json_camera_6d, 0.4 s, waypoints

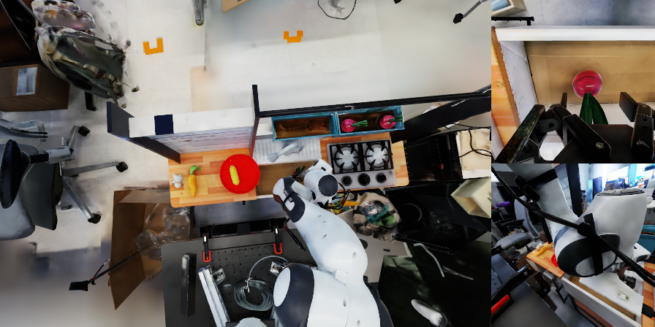R 257 60 1047, -2 -4 100, -100 10 -2, 73. Camera 1143, 0 -9 -100
{"arm": {"position": [0.257, 0.060, 1.047], "rotation": [0.096, 0.994, 0.043, -0.995, 0.097, -0.020], "gripper": 0.073}}

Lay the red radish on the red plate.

{"arm": {"position": [0.257, 0.059, 1.082], "rotation": [0.096, 0.995, 0.042, -0.995, 0.096, -0.018], "gripper": 0.073}}
